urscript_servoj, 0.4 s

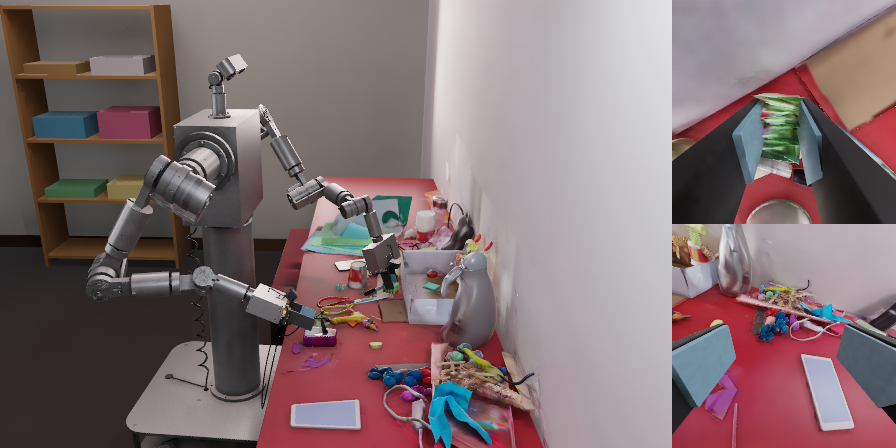R joints 59 -86 71 119 -48 -27 -152, 314 -409 174, 93 -1 -36, 9 -96 27, 82. L joints -124 -107 148 -57 -9 72 -34, 515 91 40, 32 -14 -94, -43 -90 -1, 24. Camera 512 -1715 906, -9 93 -34, 100 10 0
servoj([1.0380, -1.4999, 1.2479, 2.0749, -0.8329, -0.4645, -2.6475]) # right
rq_move(0) # right
servoj([-2.1584, -1.8604, 2.5844, -0.9869, -0.1541, 1.2497, -0.5891]) # left
rq_move(180) # left

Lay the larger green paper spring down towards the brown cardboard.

servoj([1.0343, -1.5035, 1.2541, 2.0687, -0.8359, -0.4553, -2.6459]) # right
servoj([-2.1626, -1.8670, 2.5783, -0.9457, -0.1636, 1.2204, -0.5690]) # left
rq_move(115) # left
